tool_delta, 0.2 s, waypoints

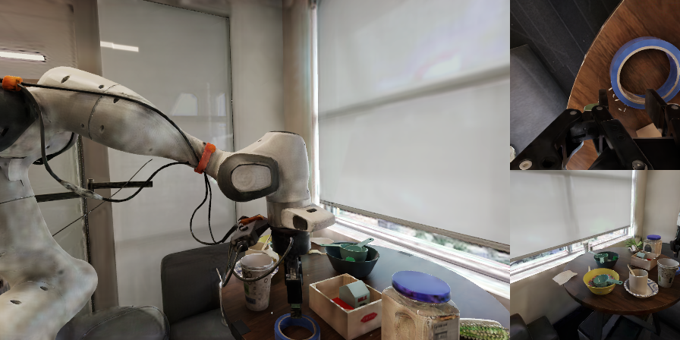R 74 304 483, 5 100 -2, 13 1 99, 42. Camera 402, 0 6 100, 100 2 0

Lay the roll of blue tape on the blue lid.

R497502502499497499499
